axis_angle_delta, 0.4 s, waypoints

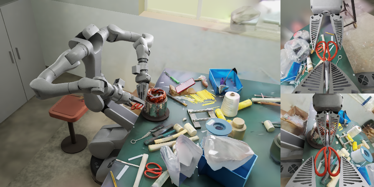R 418 -237 252, 40 61 -68, 89 -7 46, 82. L 428 -164 244, 26 -73 -63, -89 7 -45, 14. Camera 899 -1457 1226, -29 77 -56, 94 35 0

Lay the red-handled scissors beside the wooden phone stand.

right position: 0.0 0.0 0.0; rotation: -0.18 0.76 0.62 0.1; gripper: 11.2
left position: 0.0 0.0 0.0; rotation: 0.31 0.88 -0.37 0.2; gripper: 0.0
